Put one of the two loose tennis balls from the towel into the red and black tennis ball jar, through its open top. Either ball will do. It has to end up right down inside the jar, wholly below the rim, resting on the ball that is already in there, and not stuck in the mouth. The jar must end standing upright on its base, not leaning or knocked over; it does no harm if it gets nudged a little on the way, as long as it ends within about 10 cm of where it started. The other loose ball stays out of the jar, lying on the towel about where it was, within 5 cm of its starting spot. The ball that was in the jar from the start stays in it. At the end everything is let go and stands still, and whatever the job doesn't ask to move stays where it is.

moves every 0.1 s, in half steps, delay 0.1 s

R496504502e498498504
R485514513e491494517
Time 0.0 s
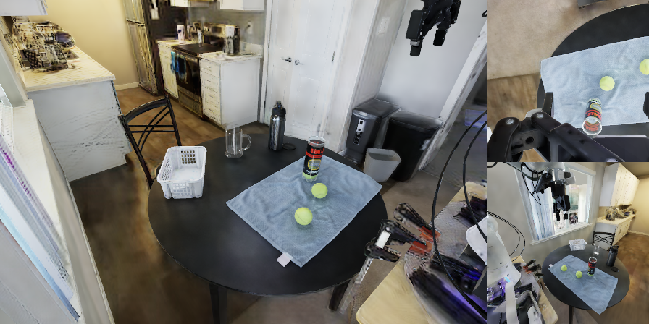C533 R616528423521598507414521453088e651449310

R468530527500498502500e483488535
R445550542498496504500e469480561
R424574554498496504500e454476586
R405598564496496506500e440474611
R389620569496496506500e426478632
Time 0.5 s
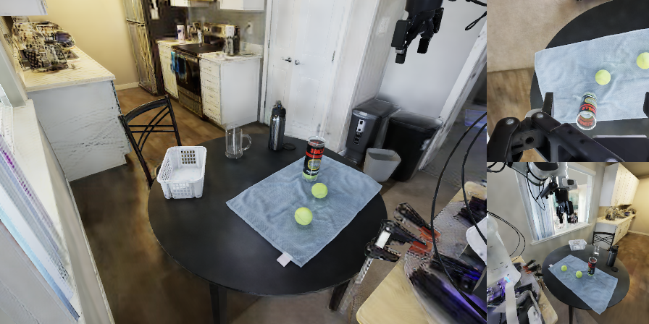C533 R609536428518598508415520450088e648447317

R377642572494498506500e411486651
R369662570495498508500e398498664
R365680565493498509500e387516675
R364700553493500509500e379534678
R367716538493502509500e373556678
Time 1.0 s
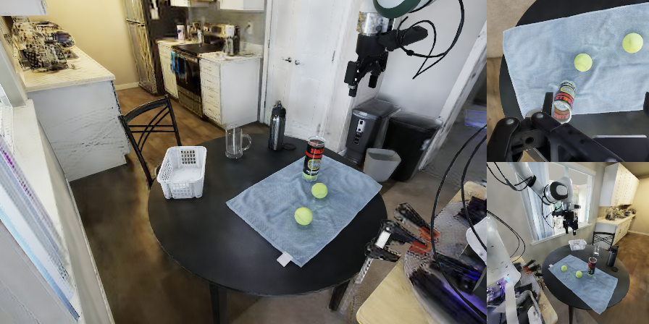C533 R585568439511599507417513446088e631447344

R375730524493504511500e371576670
R386738507493504511500e370596660
R403740491493506509500e373612646
R420738478493508509500e380626630
R433730465494508506500e388636613
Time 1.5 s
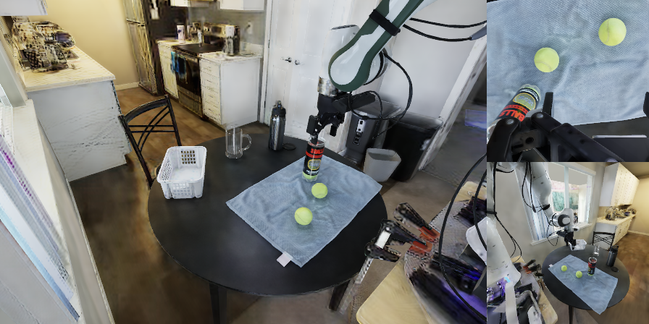C533 R566612437504600503416505446088e610461371

R446718456496510506500e399640596
R460702449496510506500e412638577
R474680446496510506500e424632560
R484656451498510504500e437620545
R489626459500508504500e450602534
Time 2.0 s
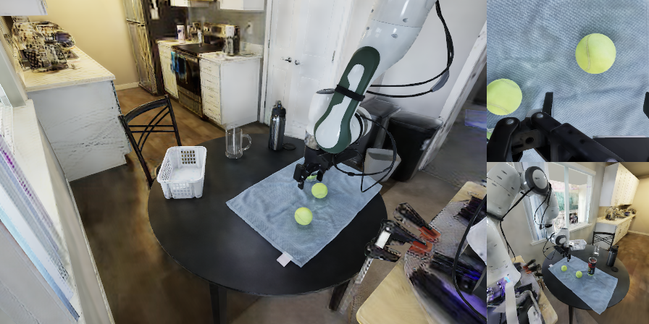C533 R560649425501600499414501449088e594483386

R492596469500508502500e464580523
R493562483500506502500e477554514
R490532495e487530507
R488512505
R488502507
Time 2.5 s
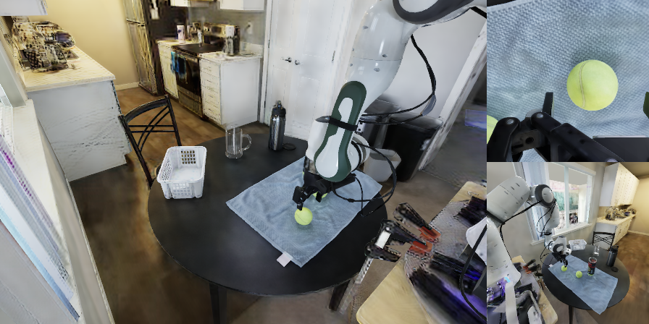C533 R561662420500600499413500450088e588495389

R490498507
R494498502
R494500500
R496500500
hold
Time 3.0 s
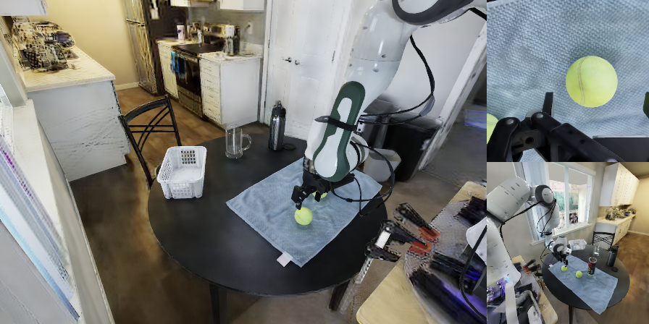C533 R560662420500600500413500451088e588495389

hold
hold
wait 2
R498522500e494520504
R496568502e483566515
R498614502e476608524
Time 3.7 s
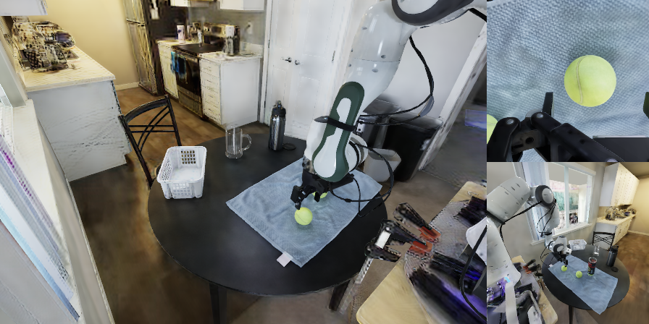C533 R559663420500600499412500452088e587499390

R498626500e476620524
R498598504e483594517
R496560506
R493524513
R491504513
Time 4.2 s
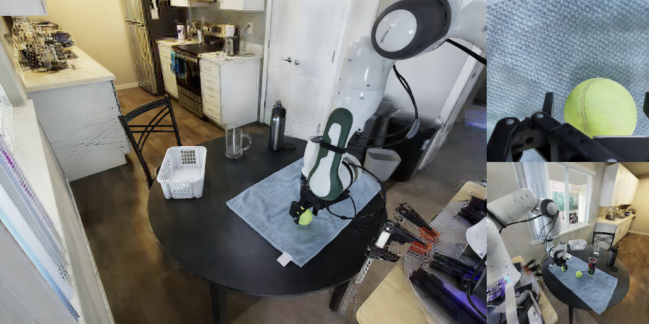C533 R560680419501600498412500452088e585511393

R493496511
R496496506
R500496504
R502498502
R504498502
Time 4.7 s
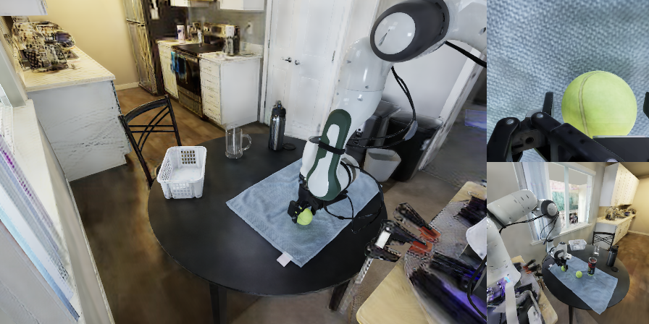C533 R559679420500600499412499452088e585512393

R504498500
R504498500
R504498500
R504498500
R504498500
R504498498
R502498498
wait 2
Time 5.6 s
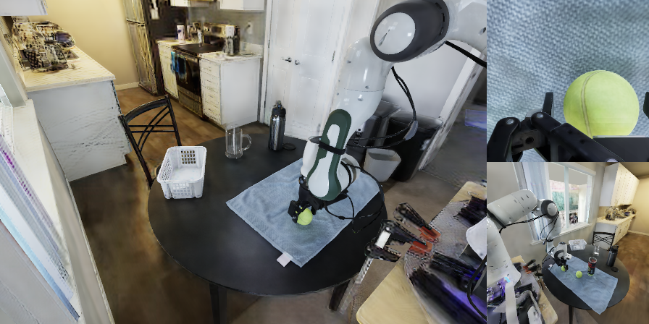C533 R559679420500600500412500452088e585512393

R500498500500500500460
R500498500500500500460
R500496500500500500460
R500496500500500500460
R500496500500500500460
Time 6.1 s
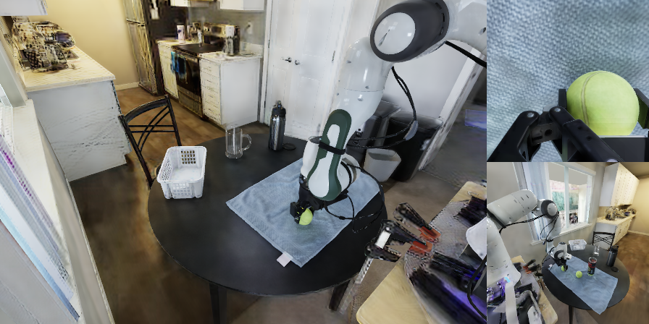C533 R559679420500600500412500452065e585512393

R500496500500500500460
R502480500500500500460
R502464502
R505434512
R508408521
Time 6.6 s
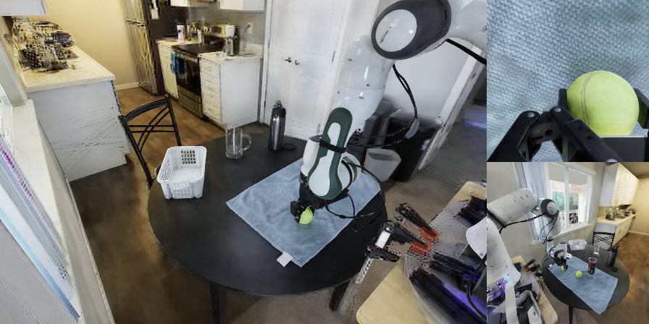C533 R559676421500600500412500452064e586508392

R515382539
R526366550
R535362565
R542364575494500498490
R544372583
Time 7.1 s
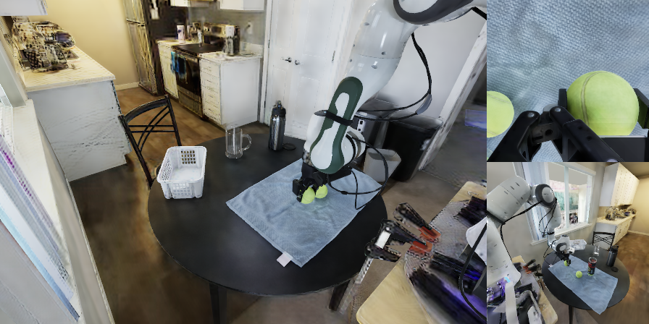C533 R562655433499600502412500452064e593492391

R543380587
R541390591
R540398597
R536408608
R535414616
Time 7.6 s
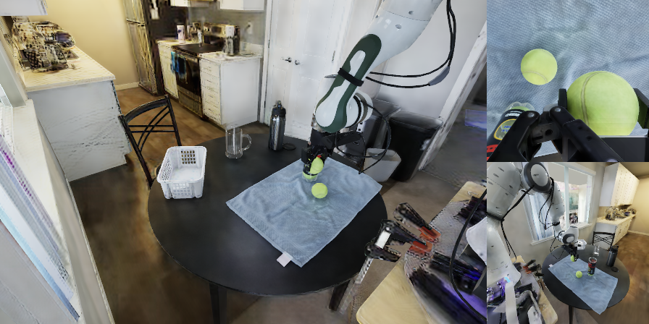C533 R570633451499600501412500453064e605478390

R531430610
R528444602
R525454594
R515472569
R516476571
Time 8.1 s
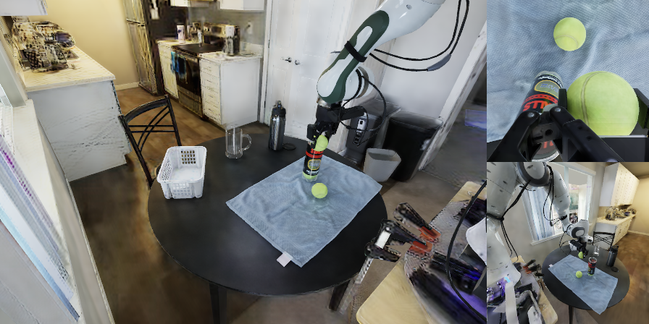C533 R576621468499600501412500453064e612475391

R518478577
R521478585
R518486577
R518496573
R515502565
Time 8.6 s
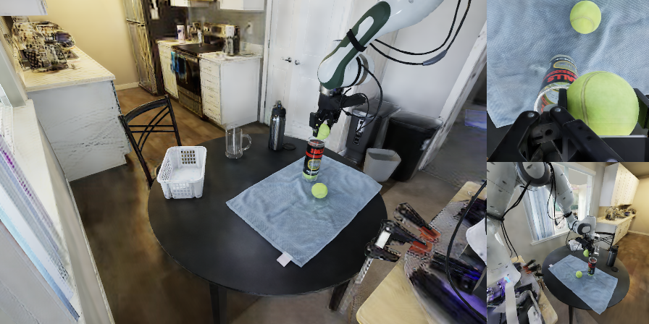C533 R580615479499600501412500452064e614476393

R513506561
R512508557
R510508551
R507508542
R507510538
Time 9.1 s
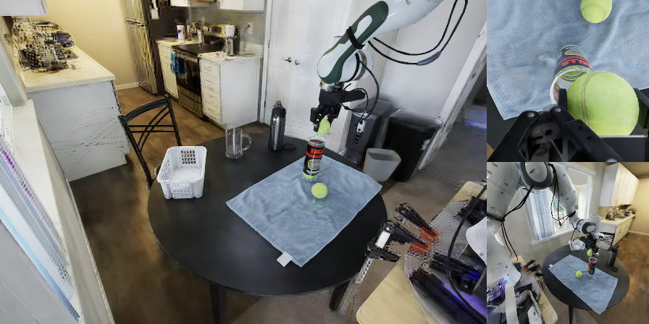C533 R581614486499600501412500452064e616479395

R509510535
R509510535
R511508537
R511508535
R508510529
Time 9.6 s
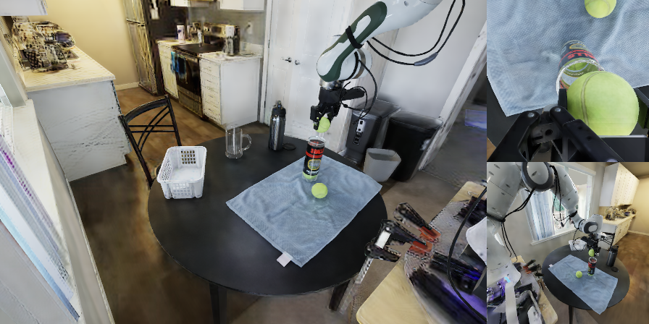C533 R582613489499600501412500452064e616480397

R508512523
R506512520
R505512518
R505510518
R503506516
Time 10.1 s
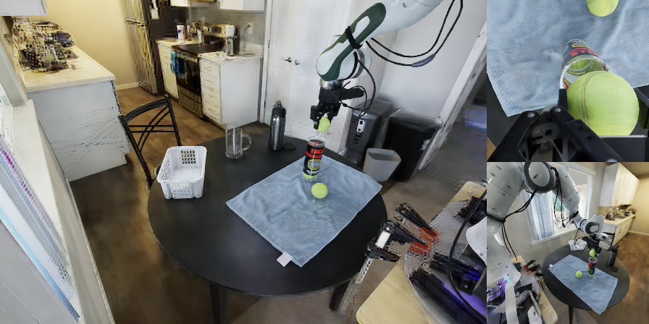C533 R583614491499600499412499452064e616482398

R501502510
R498500504
hold
R500498496
R502498496
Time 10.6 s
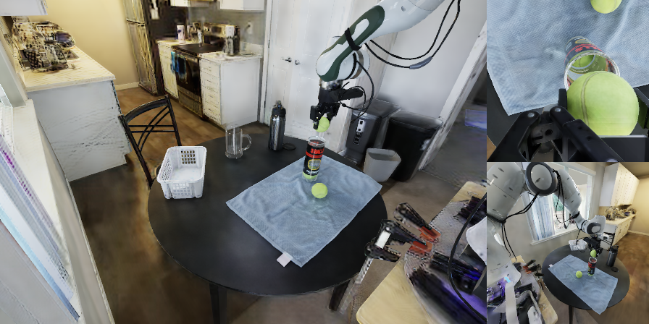C533 R583615493499600499413499451064e617484400

R502498496
R502498496
R502498496
R502498496
R502498496
R502498496
R500526496e490512505
R496578496e475544518
R496604496e468562525
R492592503e469558520
R491560513
R490526521
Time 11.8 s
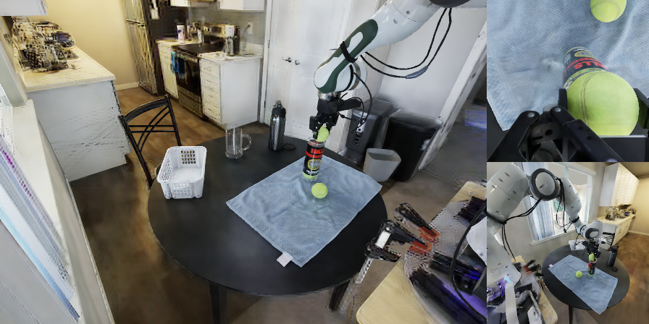C533 R584628489501600497412499452064e614489402

R490504525506500504490
R490500523506500504490
R491502519
R493506513
R495508508
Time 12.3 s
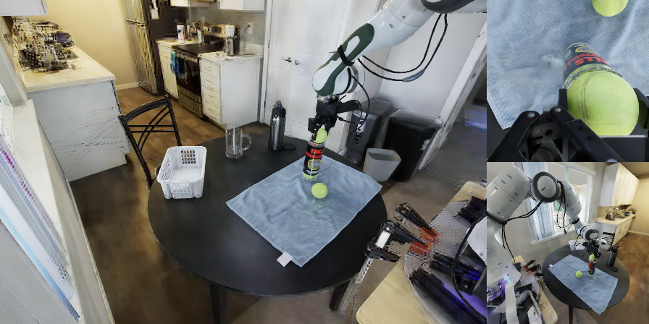C533 R583627492500600499412500452064e613491402

R498508504
R500504502
hold
hold
hold
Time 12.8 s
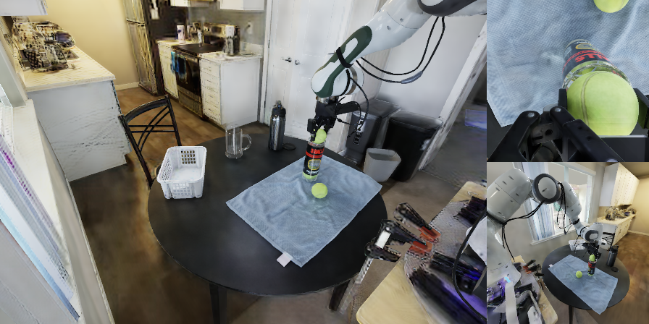C533 R582628492500600500412500452064e613492402

hold
R500498498498500500524
R500498498498500500524
R500498498498500500524
R500498496498500500516
R502496496498500500507
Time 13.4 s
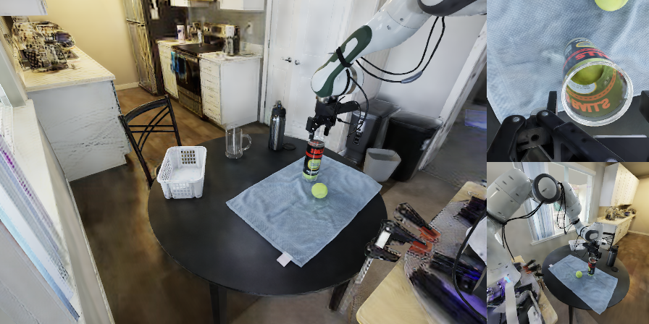C533 R582628493499600500412500452088e613492402

R502494496
R502472496
R502450496
R502418494
R503392490
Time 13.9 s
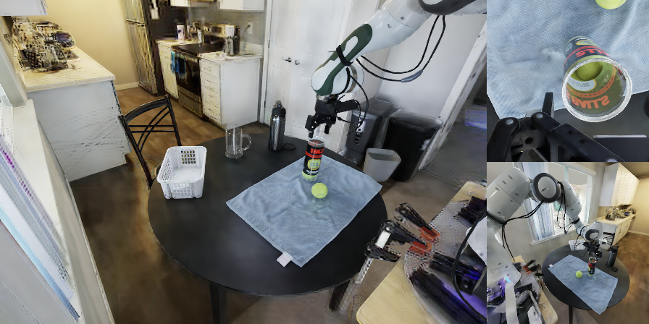C533 R582626494499600501412500452088e613490402

R505384488
R509390481
R512426477
R514460473
R514486473
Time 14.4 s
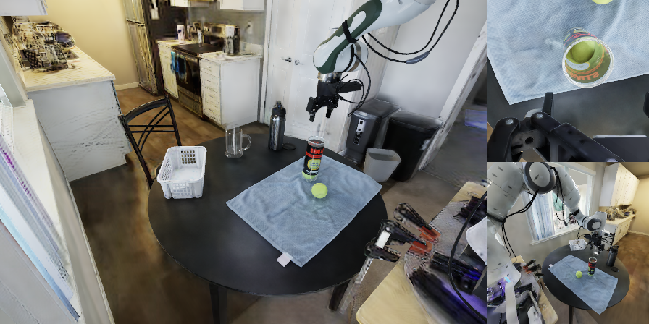C533 R581608495499600501412499452088e614482397

R512498475
R512498477
R511496481
R509492485
R505492490
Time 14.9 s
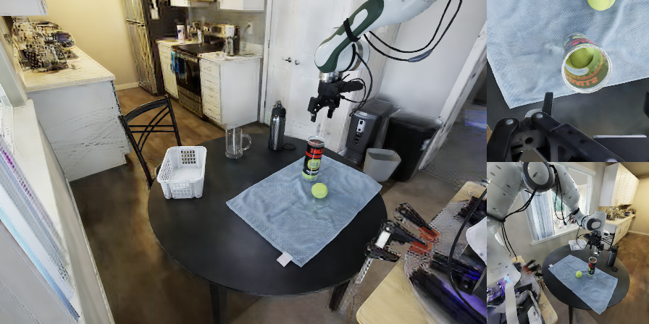C533 R582608493499600500412499452088e615480396

R504492494
R502496498
hold
hold
R500504502
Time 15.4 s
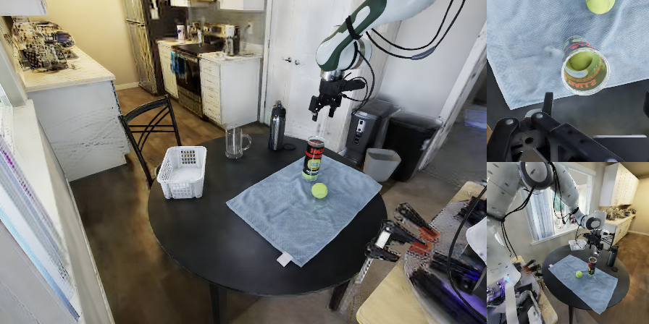C533 R582607492499600499412499452088e615479395

hold
hold
hold
hold
hold
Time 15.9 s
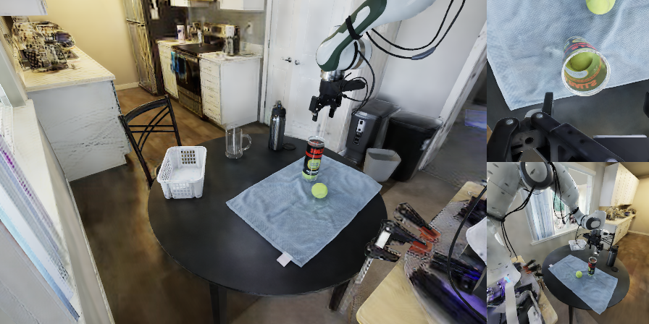C533 R582607492499600499412499452088e615479395

hold
hold
hold
hold
hold
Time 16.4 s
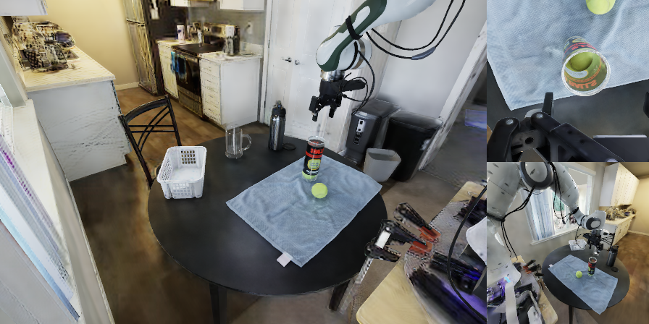C533 R582607492499600499412499452088e615479395

hold
hold
hold
R498500504
R498500504
R498500504
done
